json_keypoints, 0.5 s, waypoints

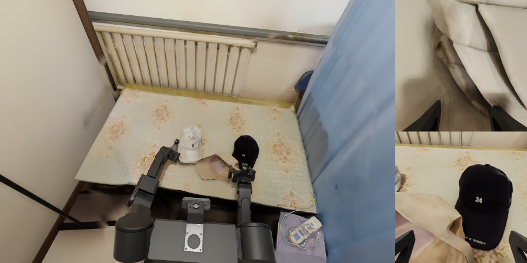R 446 -245 167, 94 -3 -34, -3 -100 1, 99. L 579 166 28, 39 -19 -90, -43 -90 0, 49. Camera -118 -3 1204, 62 2 -79, 5 -100 2
{"right": {"points": [333.0, -241.2, 207.3, 447.3, -185.0, 165.7, 444.3, -304.4, 167.4]}, "left": {"points": [532.1, 188.9, 136.6, 563.8, 135.2, 28.4, 593.7, 197.5, 28.3]}}

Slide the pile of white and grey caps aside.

{"right": {"points": [333.1, -241.3, 207.2, 447.3, -185.0, 165.6, 444.3, -304.4, 167.2]}, "left": {"points": [553.3, 161.0, 133.8, 584.4, 107.3, 25.4, 614.8, 169.8, 25.5]}}
